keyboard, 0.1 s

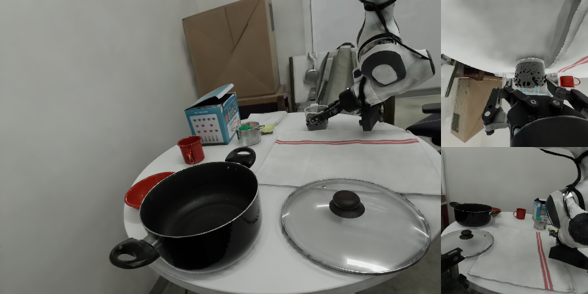R 288 308 821, -65 47 59, -67 0 -74, 88. Camera 362, -9 39 92, 98 22 0

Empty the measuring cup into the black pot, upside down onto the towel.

> x1
